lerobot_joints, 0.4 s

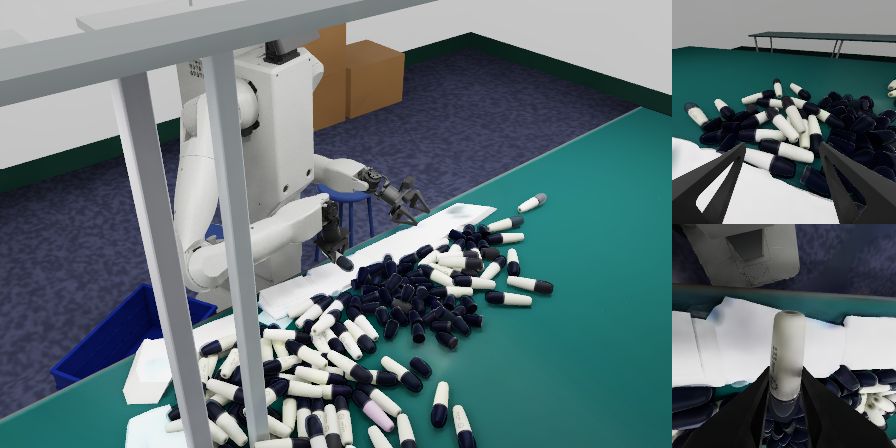R joints -31 -42 77 125 53 -1 78, 288 -1 73, 7 19 -98, 22 95 20, 34. L joints -30 3 3 -126 3 25 0, 453 250 156, 94 2 -33, 2 -100 -1, 89. Camera 1203 -1325 1304, -47 68 -56, 82 57 0
{"right_j1.pos": -30.7, "right_j2.pos": -42.2, "right_j3.pos": 77.3, "right_j4.pos": 124.8, "right_j5.pos": 53.4, "right_j6.pos": -1.5, "right_j7.pos": 77.7, "right_grip.pos": 38, "left_j1.pos": -29.9, "left_j2.pos": 3.1, "left_j3.pos": 2.6, "left_j4.pos": -125.9, "left_j5.pos": 3.2, "left_j6.pos": 25.4, "left_j7.pos": 0.0, "left_grip.pos": 99}

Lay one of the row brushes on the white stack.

{"right_j1.pos": -30.2, "right_j2.pos": -42.1, "right_j3.pos": 77.8, "right_j4.pos": 123.8, "right_j5.pos": 53.7, "right_j6.pos": -0.7, "right_j7.pos": 76.6, "right_grip.pos": 26, "left_j1.pos": -29.9, "left_j2.pos": 3.1, "left_j3.pos": 2.6, "left_j4.pos": -125.9, "left_j5.pos": 3.2, "left_j6.pos": 25.4, "left_j7.pos": 0.0, "left_grip.pos": 99}
